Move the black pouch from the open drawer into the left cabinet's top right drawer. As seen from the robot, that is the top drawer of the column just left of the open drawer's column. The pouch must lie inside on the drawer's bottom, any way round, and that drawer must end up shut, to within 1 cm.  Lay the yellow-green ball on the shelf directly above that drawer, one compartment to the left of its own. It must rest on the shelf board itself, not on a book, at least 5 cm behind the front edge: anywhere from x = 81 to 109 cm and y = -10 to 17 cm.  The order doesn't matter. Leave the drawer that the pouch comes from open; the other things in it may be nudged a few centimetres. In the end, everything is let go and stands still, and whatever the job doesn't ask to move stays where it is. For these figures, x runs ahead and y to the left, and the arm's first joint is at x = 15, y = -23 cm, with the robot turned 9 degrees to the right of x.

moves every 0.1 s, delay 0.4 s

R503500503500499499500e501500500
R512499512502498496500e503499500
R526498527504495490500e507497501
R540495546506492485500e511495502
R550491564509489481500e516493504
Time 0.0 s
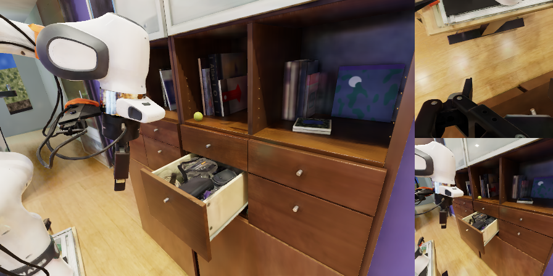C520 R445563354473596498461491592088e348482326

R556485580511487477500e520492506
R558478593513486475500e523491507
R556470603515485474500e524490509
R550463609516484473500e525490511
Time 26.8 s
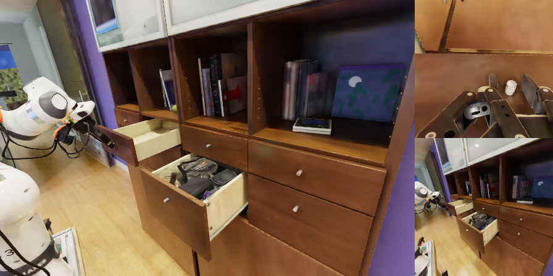C520 R391578455537585538427501569036e353481322

R517495465496498507521
R518499464496498508512
R518501462495498508500
R523501458494498510500
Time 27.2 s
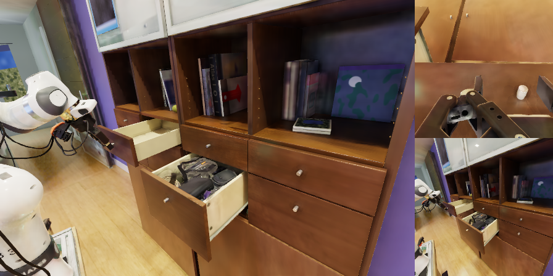C520 R393576448530590531428501569072e357482316

R517501466496498508500
R517500466497498508500
R519501464497498508500
R525501461497498509500
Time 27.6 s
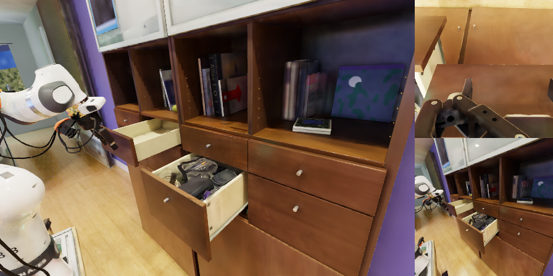C520 R401575439524594526427500569088e359484310

R520502467498498508500
R522502468498499507500
R523502467498499507500
R528502464498498507500
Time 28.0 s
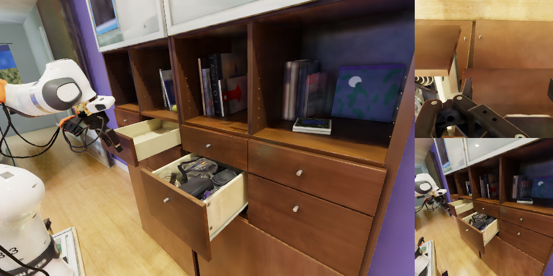C520 R409574431517596522427497568088e360486306

R522501470499498506500
R525500471499498505500
R528500472498498505500
R533500469498498506500
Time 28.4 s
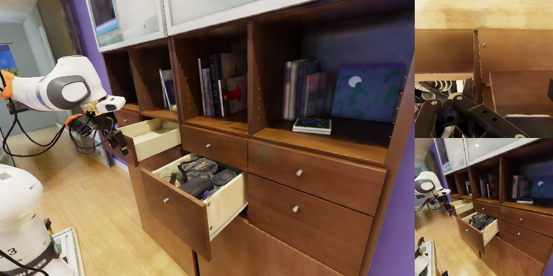C520 R417574423510598520427494568088e360488303

R526500475498499505500
R530502478498499505500
R533504480497498505500
R539506478497498506500
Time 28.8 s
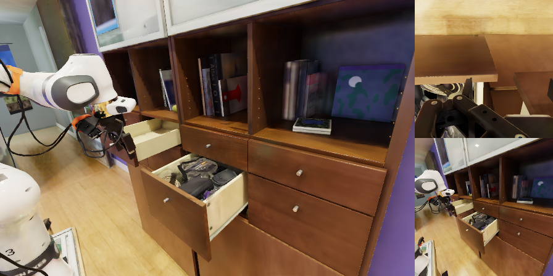C520 R426574415505598520427490567088e359488302

R531506483497498505500
R534508485497499505500
R536509487497498506500
R542511486497498506500
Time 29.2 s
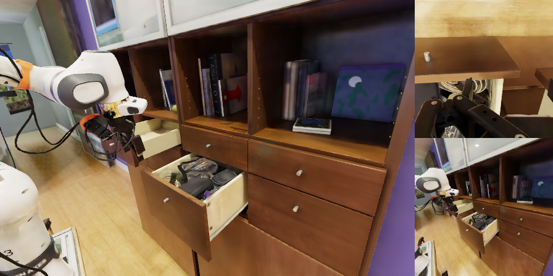C520 R435573409500598520427486567088e360487304

R547512487497498507500
R548513490497499507500
R548513493497499507500
R534511499498498506500
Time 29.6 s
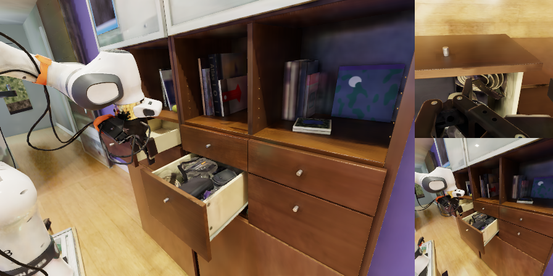C520 R445574404496598520428483567088e365484308

R534511501498498506500
R535511501499498507500
R539511500499498507500
R533510500499499507500
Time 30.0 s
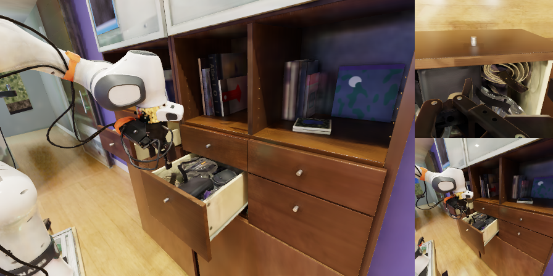C520 R460577400492598520428481567088e373479317

R530510500498499506500
R526509501498499505500
R523508502499498505500
R519507501499499505500
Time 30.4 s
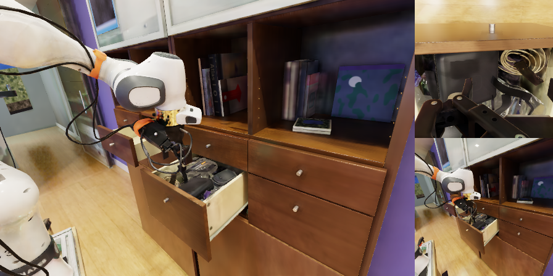C520 R471579399488597520429477566088e381476326

R516506501499499504500
R512505501499499504500
R509504502499499503500
R508504502499499503500
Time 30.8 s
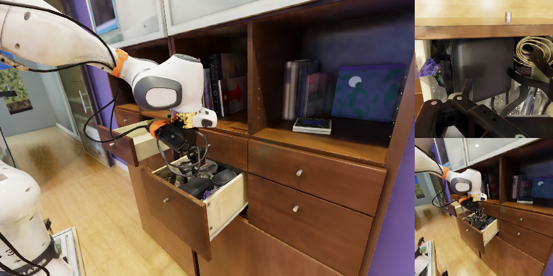C520 R479581398485597520429475566088e388475335

R507504502499499503500
R507504502499499503500
R505503501500500503500
R502503502
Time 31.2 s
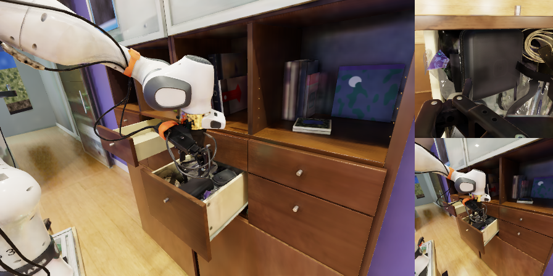C520 R484582397483597519429474566088e392475340

R500502502
R498502502
R497501502
R496501502
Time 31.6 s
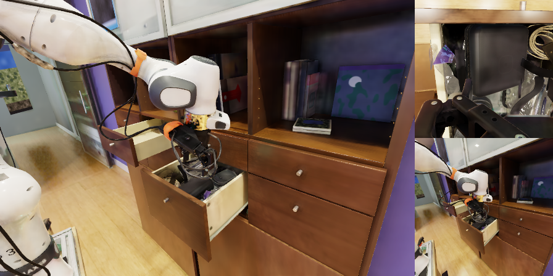C520 R487583397482597519430474566088e393476344

R497501502
R498501501
hold
hold
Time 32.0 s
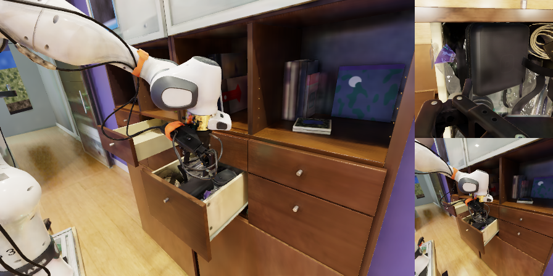C520 R487583397481596519430473566088e394476345

hold
hold
R500515499
R499530498
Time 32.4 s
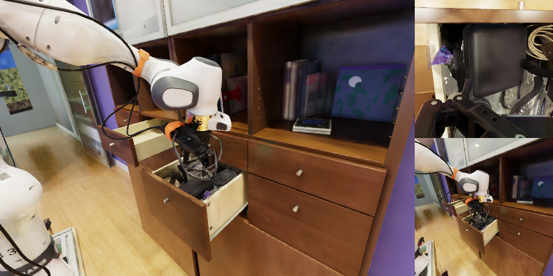C520 R486583398480596519430473566088e395476345

R499531497
R500541496
R501546496
R501538497
R501534497
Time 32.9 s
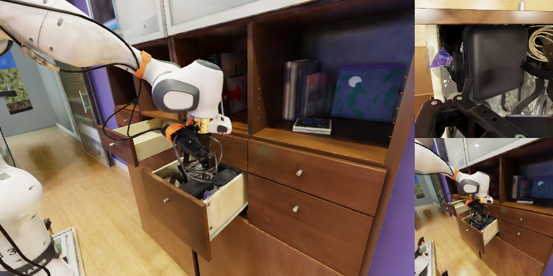C520 R486586398479596519430471566088e395476347

R501529498
R500524499
R499522499
R498518500
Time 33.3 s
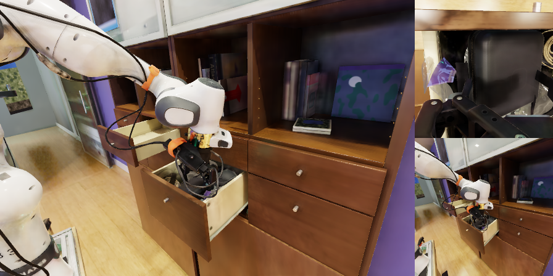C520 R485595397478596519430471565088e398477352

R497516502
R496512503
R495510505
R494507505
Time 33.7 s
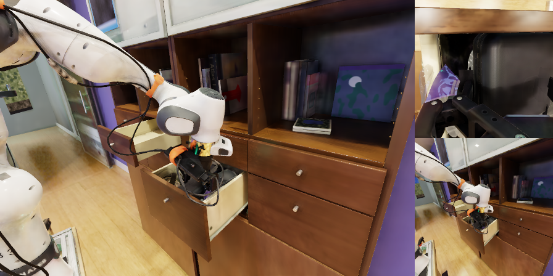C520 R485602397478596519430471566088e400478357

R493506506502500499500
R492504506504501501500
R491502507506501503500
R490501505507501506500
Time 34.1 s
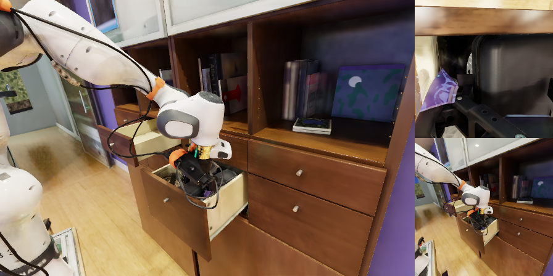C520 R485605398478596518430471566088e401479358

R489499504508500508500
R490498503508500509500
R490498503506500508500
R490495503507500510500
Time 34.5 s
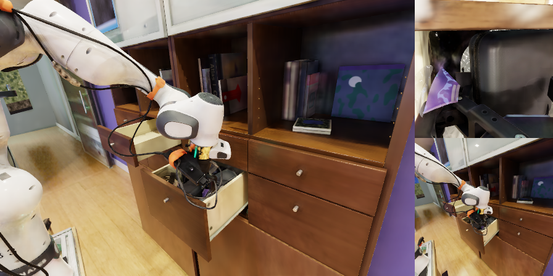C520 R484605400477595522431468565088e401479359

R490491504509500512500
R490487504512500514500
R490485505513500516500
R489486506512500515500
